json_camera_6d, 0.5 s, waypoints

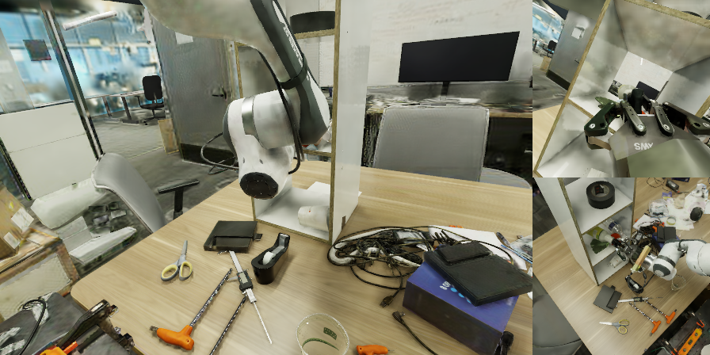R 61 -171 732, 20 -55 81, 81 -37 -45, 31. Camera 563, -7 -91 -41
{"arm": {"position": [0.061, -0.171, 0.732], "rotation": [-0.548, -0.750, -0.369, 0.813, -0.374, -0.447], "gripper": 0.031}}

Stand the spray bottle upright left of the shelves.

{"arm": {"position": [0.059, -0.170, 0.728], "rotation": [-0.543, -0.752, -0.373, 0.817, -0.371, -0.441], "gripper": 0.000}}
